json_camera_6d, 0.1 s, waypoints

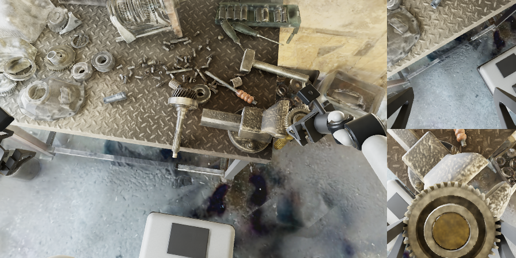R 319 -18 836, -28 -2 96, 81 -54 22, 90. L -456 40 743, 32 -7 95, 77 60 -21, 88. Camera 1000, 0 -34 -94
{"right": {"position": [0.319, -0.018, 0.836], "rotation": [-0.511, -0.844, -0.165, 0.814, -0.536, 0.225], "gripper": 0.090}, "left": {"position": [-0.456, 0.040, 0.743], "rotation": [0.550, -0.798, -0.246, 0.774, 0.598, -0.211], "gripper": 0.088}}

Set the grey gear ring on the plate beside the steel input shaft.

{"right": {"position": [0.321, -0.028, 0.815], "rotation": [-0.508, -0.843, -0.179, 0.812, -0.538, 0.227], "gripper": 0.051}, "left": {"position": [-0.456, 0.041, 0.743], "rotation": [0.554, -0.794, -0.251, 0.769, 0.603, -0.213], "gripper": 0.090}}
